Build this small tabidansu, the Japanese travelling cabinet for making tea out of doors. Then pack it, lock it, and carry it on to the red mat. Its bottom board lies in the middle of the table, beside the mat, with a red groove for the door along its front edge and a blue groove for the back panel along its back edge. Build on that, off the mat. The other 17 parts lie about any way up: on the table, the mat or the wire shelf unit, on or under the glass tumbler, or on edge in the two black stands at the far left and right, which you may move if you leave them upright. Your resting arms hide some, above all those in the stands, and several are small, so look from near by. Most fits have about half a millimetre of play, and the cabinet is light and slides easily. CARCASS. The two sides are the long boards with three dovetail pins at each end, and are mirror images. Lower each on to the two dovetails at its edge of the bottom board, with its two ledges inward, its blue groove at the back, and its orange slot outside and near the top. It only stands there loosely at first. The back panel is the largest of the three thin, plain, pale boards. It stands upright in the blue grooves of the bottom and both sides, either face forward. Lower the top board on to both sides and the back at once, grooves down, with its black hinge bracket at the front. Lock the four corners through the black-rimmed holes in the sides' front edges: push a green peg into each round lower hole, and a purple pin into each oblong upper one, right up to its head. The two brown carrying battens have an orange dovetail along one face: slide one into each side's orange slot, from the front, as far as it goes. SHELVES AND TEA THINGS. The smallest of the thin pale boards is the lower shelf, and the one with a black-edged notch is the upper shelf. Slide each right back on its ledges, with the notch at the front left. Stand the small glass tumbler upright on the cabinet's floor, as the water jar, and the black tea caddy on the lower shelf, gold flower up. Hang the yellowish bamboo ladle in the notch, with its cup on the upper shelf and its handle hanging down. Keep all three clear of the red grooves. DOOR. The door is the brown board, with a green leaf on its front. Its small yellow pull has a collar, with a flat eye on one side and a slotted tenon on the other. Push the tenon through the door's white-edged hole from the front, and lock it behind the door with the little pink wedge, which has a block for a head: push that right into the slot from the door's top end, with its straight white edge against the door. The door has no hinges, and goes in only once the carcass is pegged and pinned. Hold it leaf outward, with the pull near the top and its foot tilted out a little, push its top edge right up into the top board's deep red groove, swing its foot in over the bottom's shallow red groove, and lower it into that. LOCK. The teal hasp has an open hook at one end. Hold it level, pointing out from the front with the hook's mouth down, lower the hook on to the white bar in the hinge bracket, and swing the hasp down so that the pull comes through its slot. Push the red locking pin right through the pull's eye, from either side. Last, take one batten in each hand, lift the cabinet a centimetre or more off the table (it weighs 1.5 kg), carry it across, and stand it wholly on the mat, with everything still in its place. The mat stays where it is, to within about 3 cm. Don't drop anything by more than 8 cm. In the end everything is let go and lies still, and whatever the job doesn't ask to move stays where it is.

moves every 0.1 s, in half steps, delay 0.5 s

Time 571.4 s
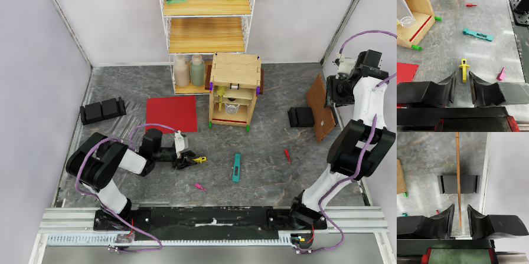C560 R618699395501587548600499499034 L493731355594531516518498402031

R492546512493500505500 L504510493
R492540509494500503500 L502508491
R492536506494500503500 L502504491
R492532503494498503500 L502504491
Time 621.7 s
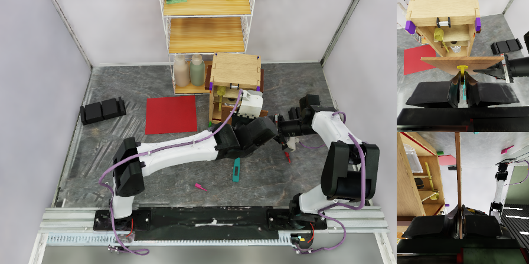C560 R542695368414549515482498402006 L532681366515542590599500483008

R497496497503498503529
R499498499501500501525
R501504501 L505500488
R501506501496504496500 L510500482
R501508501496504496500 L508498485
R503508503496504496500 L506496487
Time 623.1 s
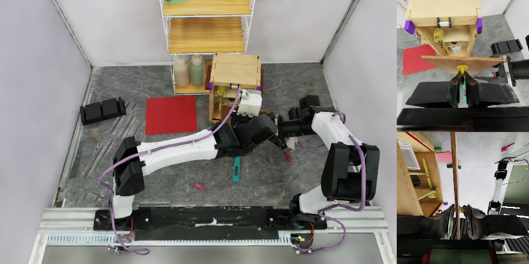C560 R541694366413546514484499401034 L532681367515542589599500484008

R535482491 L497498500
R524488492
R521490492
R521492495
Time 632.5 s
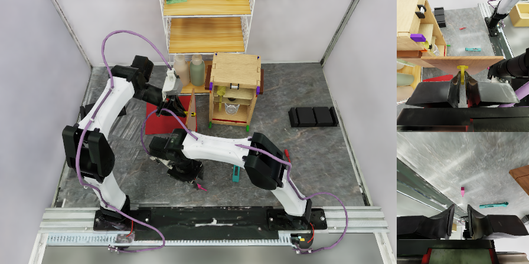C560 R493724328505600494546503589034 L486680373591541488487500401008

R497502500
R496502499
R496502499
R496502499
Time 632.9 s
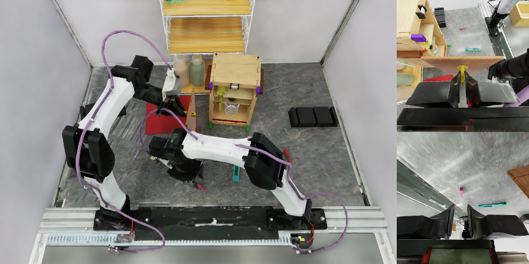C560 R493724329506600496545500589034 L486680373591541488487500401008

hold
hold
hold
R501506499
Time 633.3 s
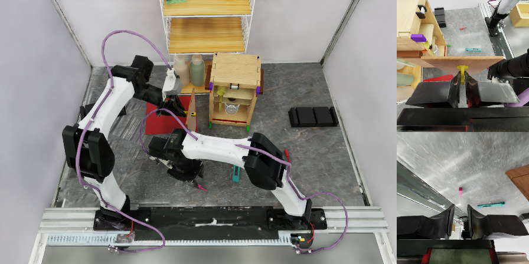C560 R493724329506600497545500589034 L486680373591541488487500401008

R500514500
R500528500500502500500
R500542500500502500500
R504550498
R504550498
R503540500
R503532500
R503528500
R504528498
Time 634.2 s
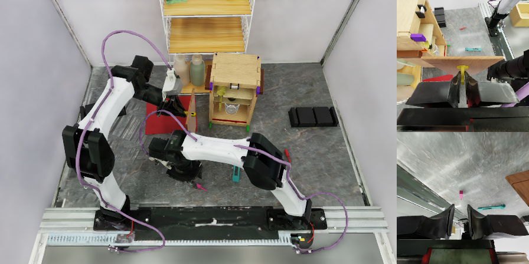C560 R492727329505600498545500589034 L486680373591541488487500401008

R507528498
R508528497
R508526497
R508520497
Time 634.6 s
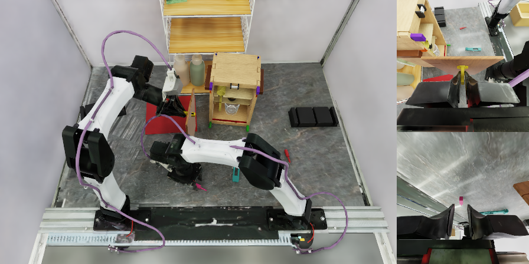C560 R492732330504600498545500589034 L486680373590541488487500401008

R510514498
R511510497
R511508497
R513508495
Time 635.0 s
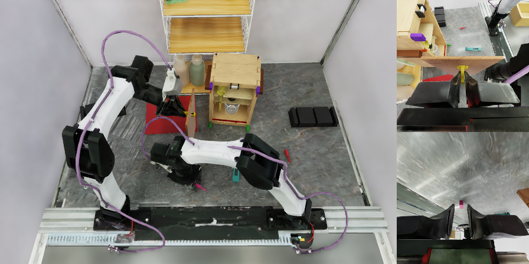C560 R491735330504600498545500589034 L486680373590541488487500401008

R513508495
R511506497
R507502498
hold
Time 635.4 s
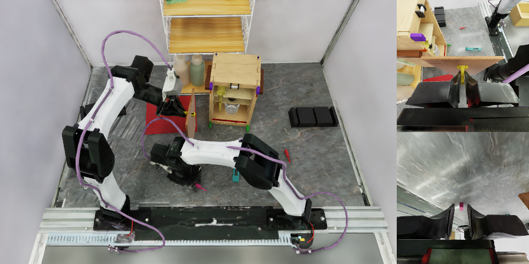C560 R491736330504600498545500589034 L486680373590541488487500401008

R501500501501502501466
R500500500501502501466
R499498499500502503478
R499500499499502501491
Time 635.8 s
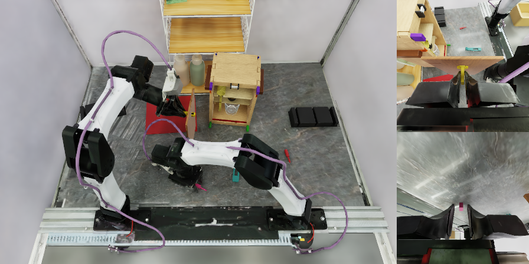C560 R492737329505600497545500589034 L486680373590541488487500401008

R499500499499502501491
R499500499499502501491
hold
hold
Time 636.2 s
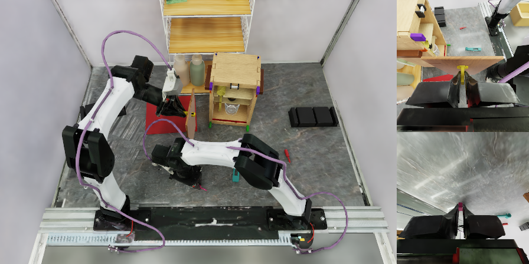C560 R493737329506600498545499589009 L486680373590541488487500401008

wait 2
R499492499
R499484499
R497460500502498504491
R496436502502498507491
R489404506506494517491
R486372509511490524491
R478352515517484537491
R473346518519480544491
R473356518519476550491
R475370518519476550491
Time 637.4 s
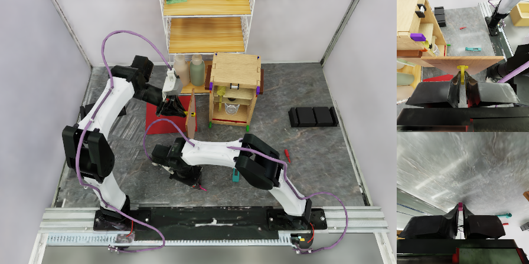C560 R493735329505600498545500589010 L486680373590541488487500401008

R471384517517478553491
R470390516515480554491
R466392520510484558491
R461388522507486561491
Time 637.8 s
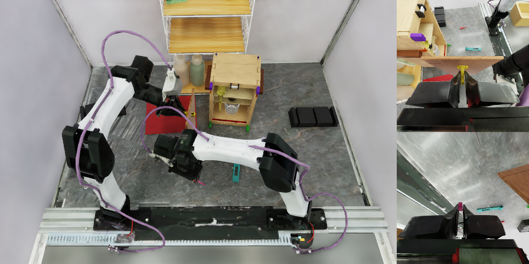C560 R490715330486599505541501591010 L486680373590541488487500401008

R459386522505486563491
R458386519503486565491
R458386519502486566491
R460384520502486566491
